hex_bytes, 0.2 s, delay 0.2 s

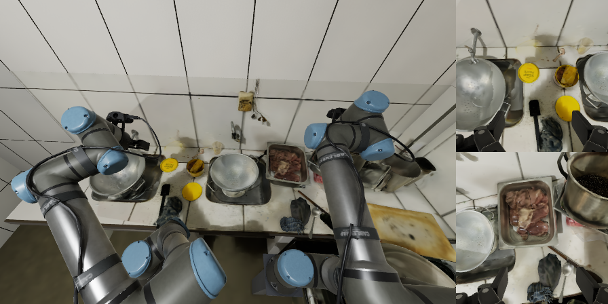R 421 562 525, 2 95 30, 97 6 -24, 88. L -389 556 513, 2 87 49, 100 0 -5, 88. Camera 984, 1 75 67, 100 -1 0

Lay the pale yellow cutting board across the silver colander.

9CCBA88C78D47159DE000800800800800800800000
